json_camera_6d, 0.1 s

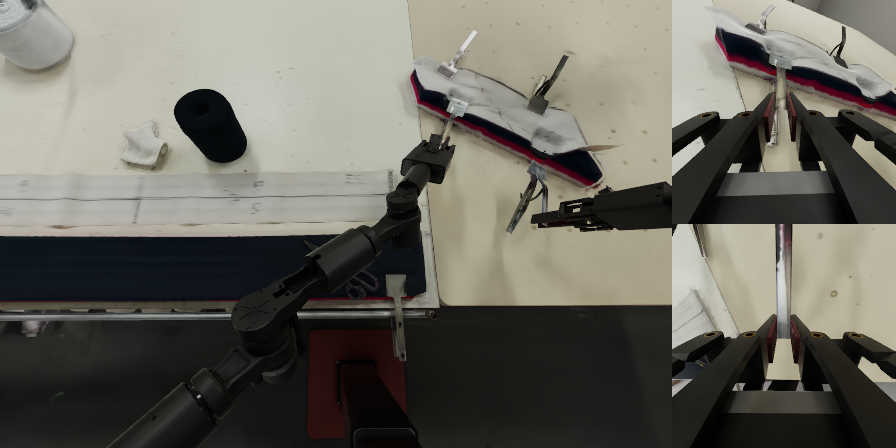R 490 -8 657, -34 11 93, 87 42 26, 15. L 297 -230 769, 49 -52 70, 87 29 -39, 15. Camera 742, 2 -29 -96
{"right": {"position": [0.490, -0.008, 0.657], "rotation": [0.363, -0.901, 0.239, 0.868, 0.420, 0.264], "gripper": 0.015}, "left": {"position": [0.297, -0.230, 0.769], "rotation": [0.003, -0.805, -0.594, 0.874, 0.291, -0.389], "gripper": 0.015}}

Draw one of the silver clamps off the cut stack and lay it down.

{"right": {"position": [0.493, -0.009, 0.662], "rotation": [0.331, -0.901, 0.282, 0.860, 0.411, 0.303], "gripper": 0.000}, "left": {"position": [0.296, -0.229, 0.771], "rotation": [0.011, -0.803, -0.596, 0.874, 0.297, -0.384], "gripper": 0.000}}
